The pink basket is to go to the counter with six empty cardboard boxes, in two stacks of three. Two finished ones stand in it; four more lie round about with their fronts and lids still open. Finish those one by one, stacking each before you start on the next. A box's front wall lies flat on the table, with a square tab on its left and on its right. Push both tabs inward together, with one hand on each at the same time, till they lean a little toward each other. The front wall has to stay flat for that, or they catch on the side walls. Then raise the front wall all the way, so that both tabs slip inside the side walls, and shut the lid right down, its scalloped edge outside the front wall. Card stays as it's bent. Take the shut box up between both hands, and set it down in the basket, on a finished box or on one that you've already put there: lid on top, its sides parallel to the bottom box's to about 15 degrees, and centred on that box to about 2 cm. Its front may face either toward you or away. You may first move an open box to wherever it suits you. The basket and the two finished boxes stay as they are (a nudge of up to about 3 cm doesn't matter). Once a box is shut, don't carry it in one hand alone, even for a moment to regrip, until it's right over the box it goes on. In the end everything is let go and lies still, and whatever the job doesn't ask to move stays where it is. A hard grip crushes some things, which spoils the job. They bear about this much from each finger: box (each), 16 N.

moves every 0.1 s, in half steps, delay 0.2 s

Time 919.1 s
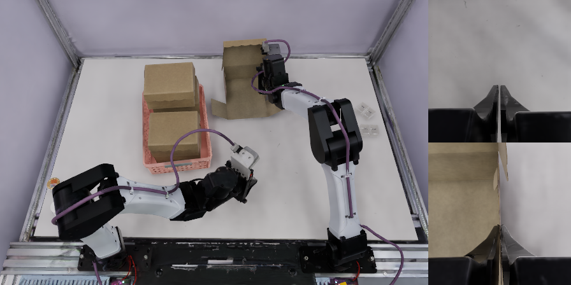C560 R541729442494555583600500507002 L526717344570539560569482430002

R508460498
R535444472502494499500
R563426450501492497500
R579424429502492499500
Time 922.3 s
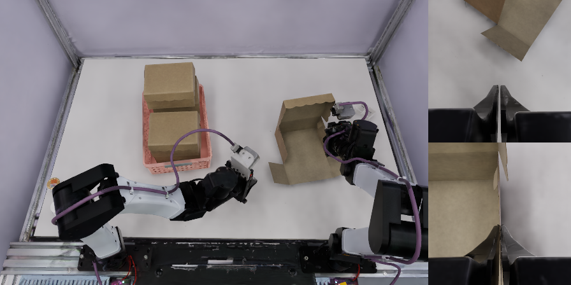C560 R584725382486552584599500517002 L526717344570539560569482430002

R492522473
R491518476
R492516479
R492516479
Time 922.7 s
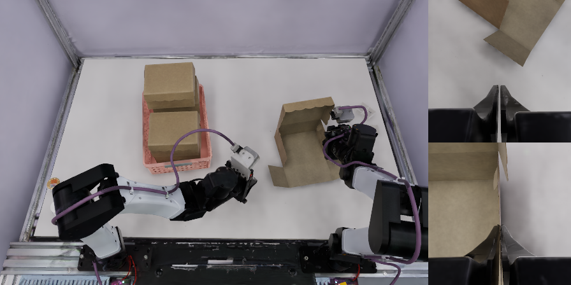C560 R583727380486552584599500517002 L526717344570539560569482430002

R492516477
R492518477
R491516480
R495508489
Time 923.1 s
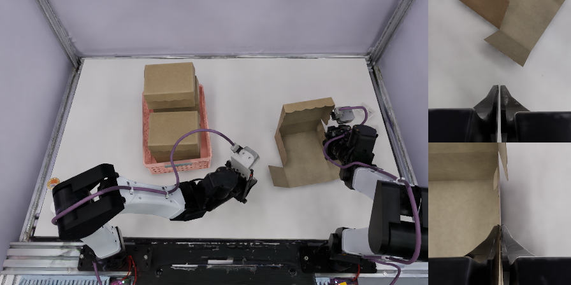C560 R583727379486552584599500517002 L526717344570539560569482430002

R496502495
hold
hold
hold
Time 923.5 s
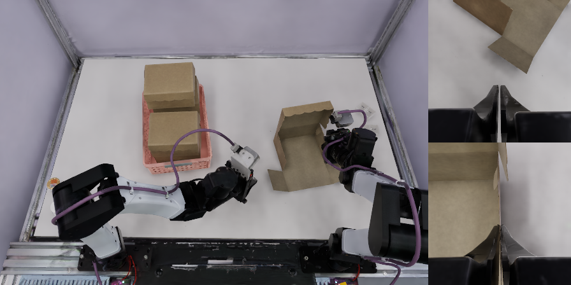C560 R583728378485552584598501518002 L526717344570539560569482430002

hold
R499502498498500501528
R499502498498500501528
R499502498498500501521
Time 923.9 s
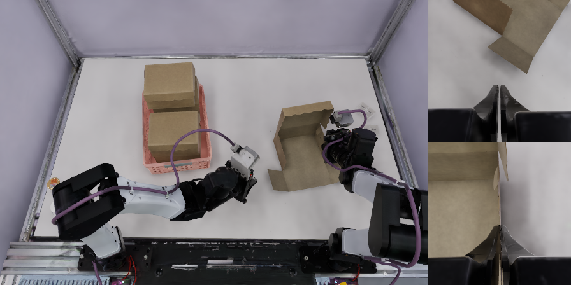C560 R583728378484552584598501518005 L526717344570539560569482430002

hold
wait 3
R503482483 L504510500
R507462468 L509518500
R509440454499500503522 L513528500
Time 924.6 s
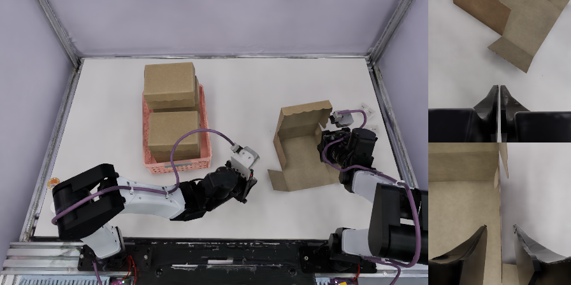C560 R582728377484553584598501518029 L526717344570539560569482430002

R514434445497500504522 L516540501
R511446439491498504515 L518544500
R530474446480496518500 L522548500
R548492453472492531500 L526548499
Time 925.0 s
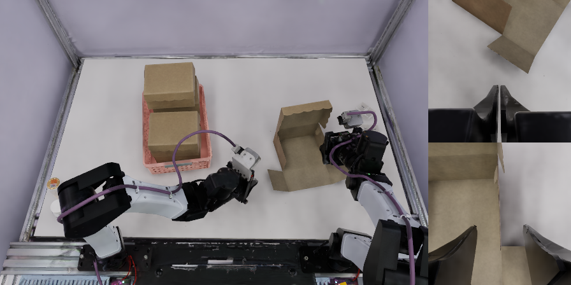C560 R584718371485549586599501517051 L527720344570540560569482430002

R564518458469492541500 L530550497
R556534460469486546500 L531548496
R523528469479480539500 L529528500501500493500
R514518473486480535500 L528516502503498492500
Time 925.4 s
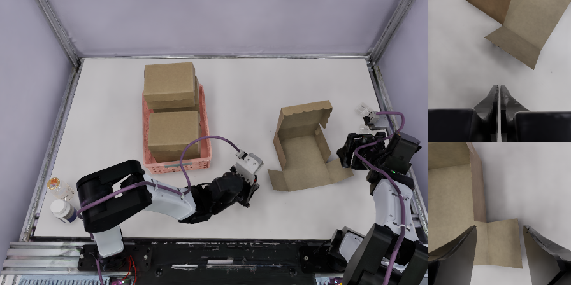C560 R597718364481557580598518510051 L529730344569542558569483430002

R513502481497480530500 L527508505503498492500
R521504483497484530500 L526508503501498493500
R519506484497488526500 L521512501
R498508490498488519500 L518514500
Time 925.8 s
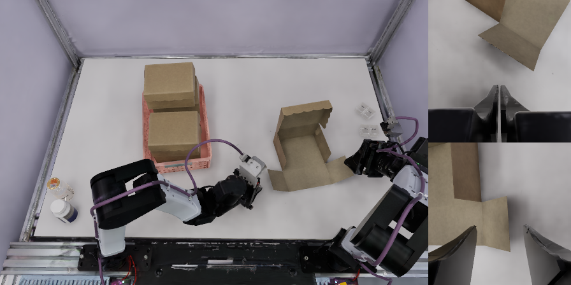C560 R601722360469559574593533512051 L532731344570541558569483429002

R487506495502488513500 L515514499
R486508498502492510500 L515516499
R487510500502494510500 L513516498
R488514497501496511500 L513514498
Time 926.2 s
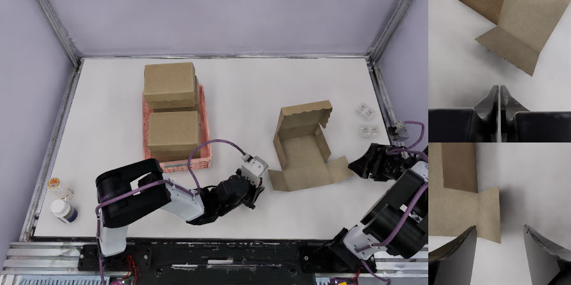C560 R603724358463559572590541514051 L533732344571540558569483429002

R487518495501496511500 L513514500
R486524493501496511500 L515512499
R486522493501496511500 L513512498
R489514496502498508500 L510512498
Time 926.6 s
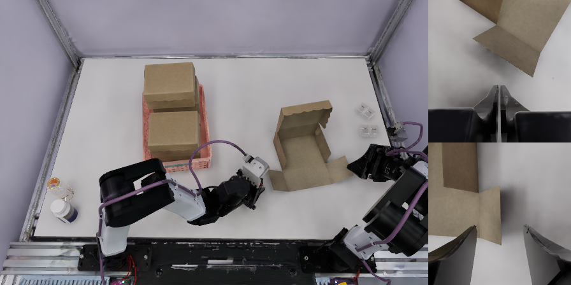C560 R602726358461558571589542515051 L534733344571540558568483429002

R493508499501498506500 L508510498
R493504499501498506500 L508510498
R493504499501498506500 L508510498
R492504497501498506500 L508510498
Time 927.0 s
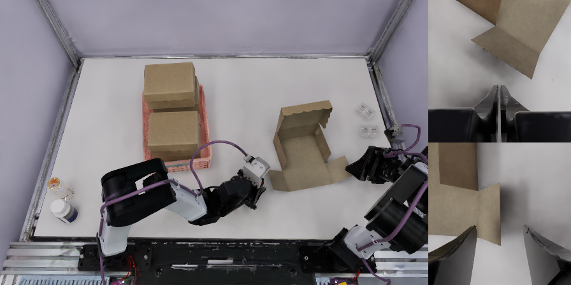C560 R602727357460558571589543515051 L534734345571540558568482429002

R493504499501498506500 L506510499
R495504498 L503504501
R495502498
L500496504
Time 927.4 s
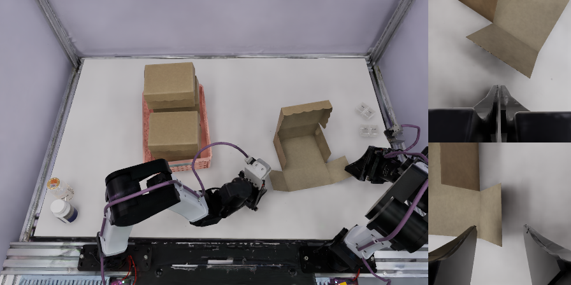C560 R601728358458557571588545516051 L535736344571540558568482429002

hold
hold
hold
hold
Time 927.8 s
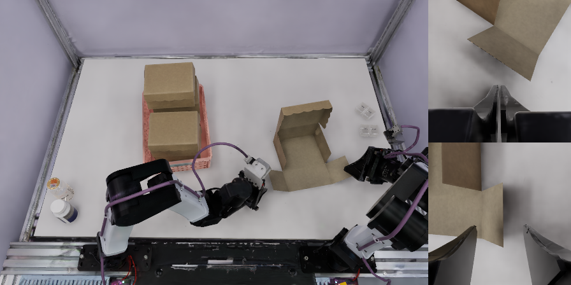C560 R601728357458556571588546516051 L536735344571539559569481430002

R491510495 L512500501
R483520492500500496500 L527498505
R474518492503500483466 L541492507
R473504499507500468466 L545494505
R478486506511502453476 L534498502497500508500
R486478509512504446500 L524500500498500510500
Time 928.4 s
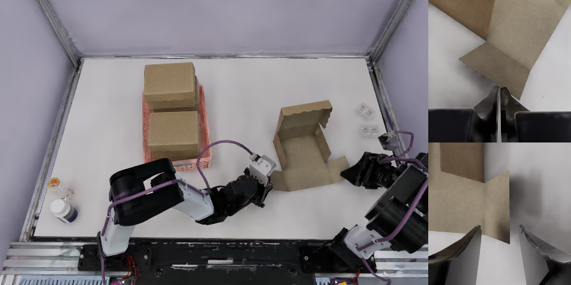C560 R597731355457557570588545517030 L541732346572536560568480430002

R492482506509508445500 L517504499496500511500
R493488503507512446500 L517506499497500512500
R492496502506516446500 L520508500496500511500
R494500501507518446500 L524510500496500511500
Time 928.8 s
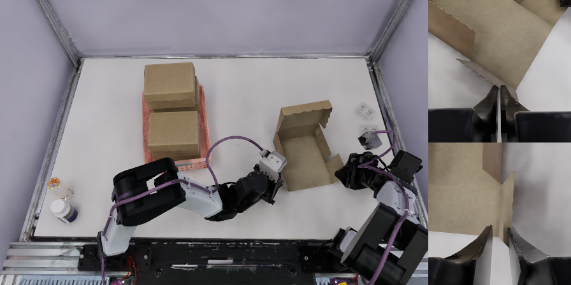C560 R590728354467560573594521525017 L547727347572535560568480430002

R499502503509520445500 L524516500496500511500
R504504505511522444500 L525518501496500511500
R507504506511524444500 L525518501496500511500
R511502508515526442500 L527518501496500511500
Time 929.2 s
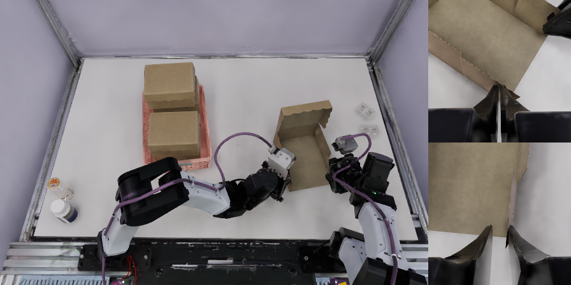C560 R582729352480563575595495530017 L553725348572535560568480430002

R525496510513530458500 L515518499496500511500
R538486515516532473500 L505520496496500511500
R547476520516534486500 L469508495498506510540
R539476517514526491500 L444492493502512508540
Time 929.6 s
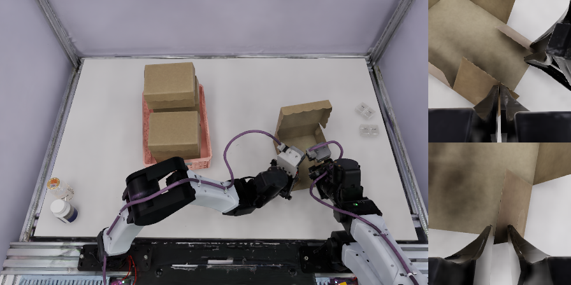C560 R577732351491564576590473533017 L558725349572535560568480430002

R530476517513520494500 L427474510505522506540
R526478517512518497500 L424448527510530502527
R526478517512514497500 L435420550514534493522
R520480515510512498500 L457432536514530493510
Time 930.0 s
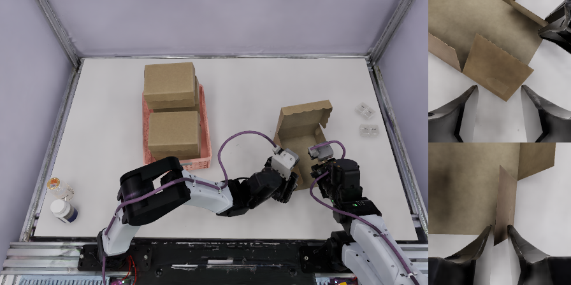C560 R580731351499563578591468526017 L552727349572539557567482428051

R518482514510510498500 L467448529514536496500
R510482513508508498500 L472460529513540498500
R510482513508508498500 L470458539514544498500
R510482511508508498500 L471458536514536498500
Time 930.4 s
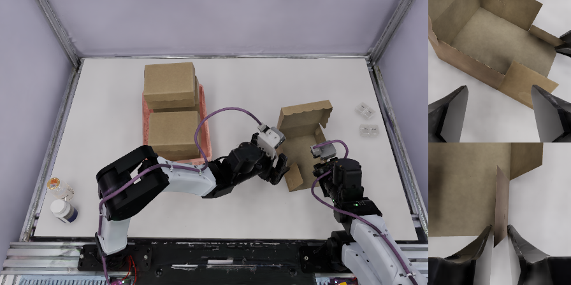C560 R582731352502562578592468523017 L545717359578533553560483421067

R510484511508508498500 L479444539515536495500
R510484511508508498500 L490434540518540491500
R509486509506506499500 L496424548520546491500
R505490506 L493440541516538492500
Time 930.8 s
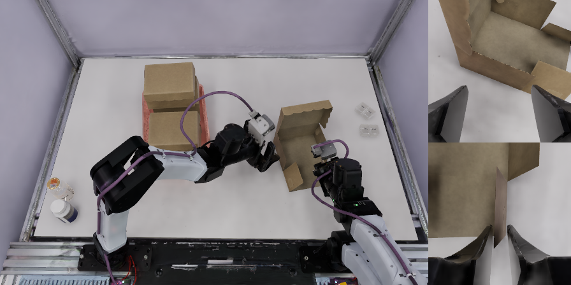C560 R582730352503561579592467522017 L540715368584531544550486415067

R503492505 L498462543514538496500
R502492504 L510490531512540501500
R500494504 L518500529510542502500
R499494503 L511506524508538503500
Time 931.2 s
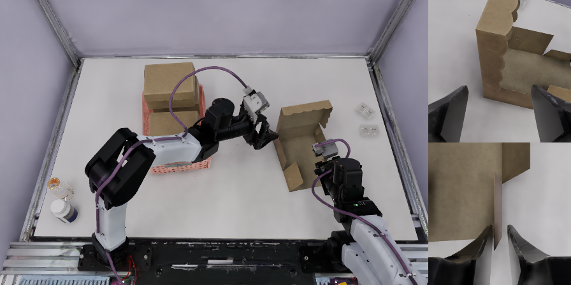C560 R583730353505560580592467519017 L540702380591520536539491408067

R499494503 L512508512504528505500
R499494503 L517510499502522504500
R499496503 L524514489498518505500
R499496503 L524518484498516505500
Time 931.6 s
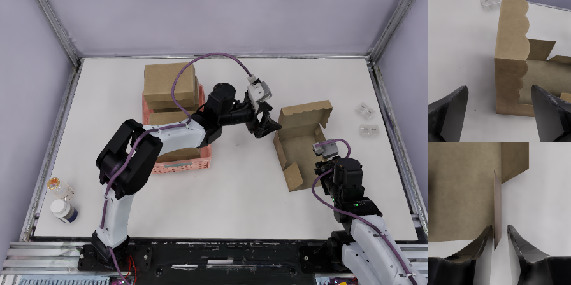C560 R583729353505560580592467519017 L543700387595517526527495404067

L523520483497514508500
L521518483499512507500
L519516484498512505500
L518516487498510505500
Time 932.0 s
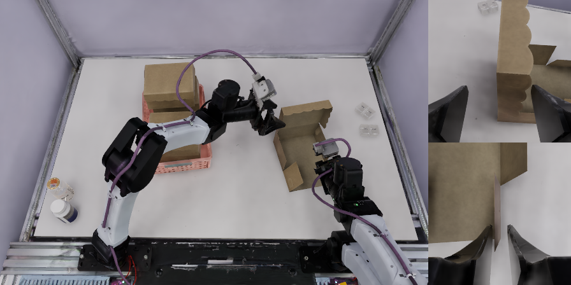C560 R583729353505559580592467519017 L546700387596517524525496403067

L514518487498510505500
L509518487498510505500
L504518485498510505500
L502516486498508505500
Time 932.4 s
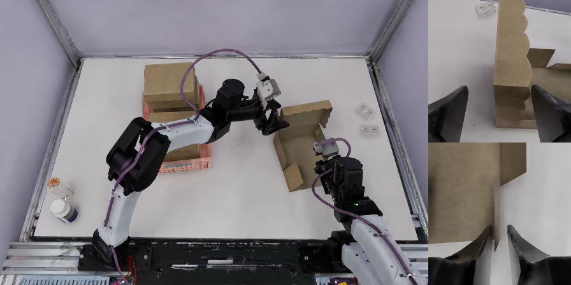C560 R583729354505559581592467519017 L549700388596516523523496403067

L500516487498508505500
L500514487498508505500
L500514487498508505500
L502510490497506504500
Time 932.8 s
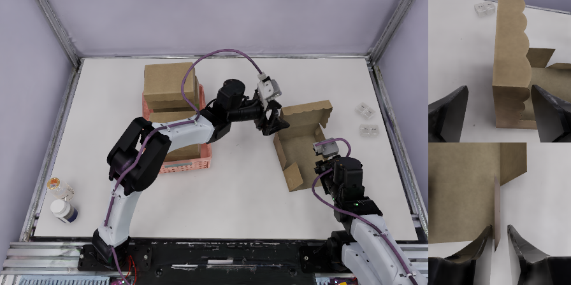C560 R583729354505559580592467519017 L549701387596517522523496403067

L501506493
L502502495
hold
hold
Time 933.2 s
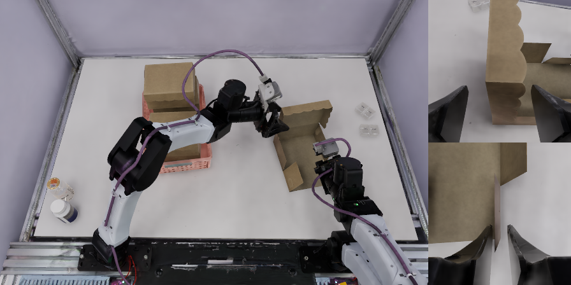C560 R583729354505559580592467519017 L549703386596519519520495402067

hold
hold
hold
R499500498500500500488 L499498503502500499460
R499500498500500500488 L499498503502500499460
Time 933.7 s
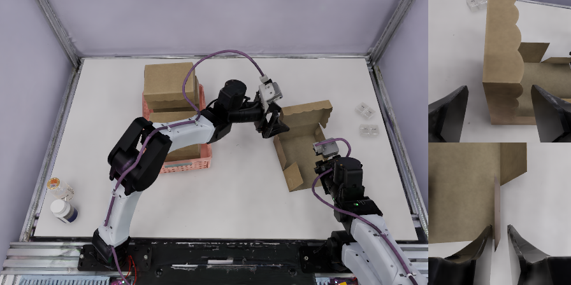C560 R583729354505559580592467519017 L549703386596519518520495402067

R500500500500500500492 L499498503502500499467
L499498503502500499494
hold
hold
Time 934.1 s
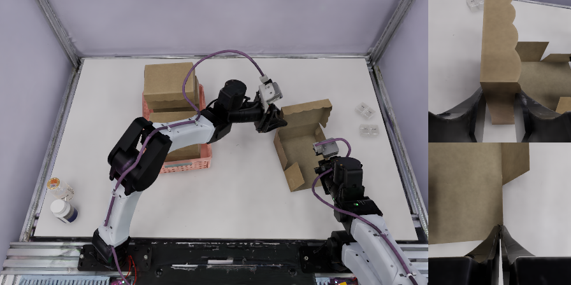C560 R583729354505559580592467519002 L549703385596519518520495402027

hold
R497494508493496499500 L499498503500500500506
R495488518488492497500
R493482532479488497500
R492476539474482497500
R489474547473478499500
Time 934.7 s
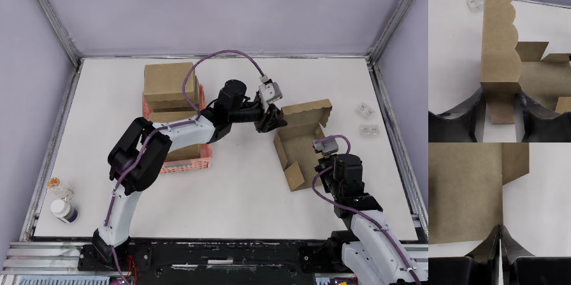C560 R583728355505563577592467521002 L549702386596519518520496402027

R486474549474476501500
R482484546472476502500 L500504496
R482492542473476504500 L501506493
R484498532478480504500 L501506493
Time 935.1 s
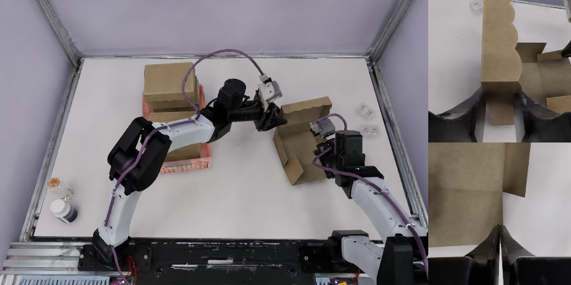C560 R583725362501575566591472531002 L549702387596518519520497402027

R485504520480482505500 L501506493
R489508505486488504518 L499506494
R491508500492490502518 L499506494
R494508492495492503514 L500506496
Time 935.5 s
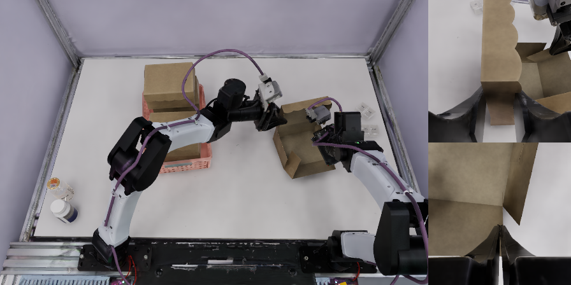C560 R581724368495581558589477540004 L549702387596518519520497402027

R496506491496494500500
R496506491496494500500
R498506492496494500500
R497504493
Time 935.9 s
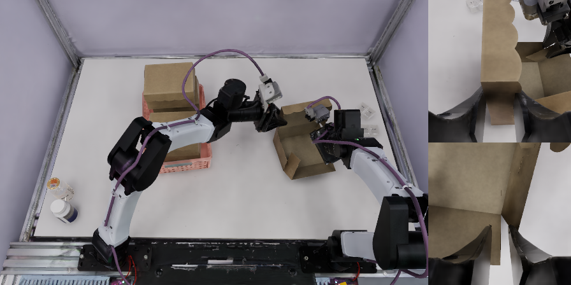C560 R580724369493582557588479542019 L549702386597519518519496402027

R500492467502504508500
R501478442508512516500
R503480417513520523500
R500498396513522527500
